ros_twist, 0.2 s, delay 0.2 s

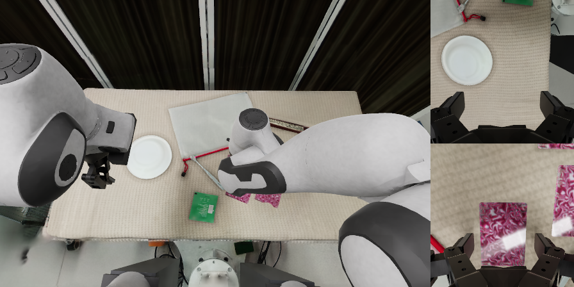R 439 -65 23, -1 0 -100, -95 31 1, 70. L 328 253 312, 1 2 -100, -100 1 -1, 85. Camera 164 26 835, 39 -1 -92, 5 -100 3

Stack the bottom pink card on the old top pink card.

right_twist: {linear: {x: -0.004, y: -0.002, z: -0.010}, angular: {x: 0.00, y: 0.00, z: 0.00}}
right_gripper: {position: 0.070}
left_twist: {linear: {x: 0.000, y: 0.000, z: 0.000}, angular: {x: 0.00, y: 0.00, z: 0.00}}
left_gripper: {position: 0.085}
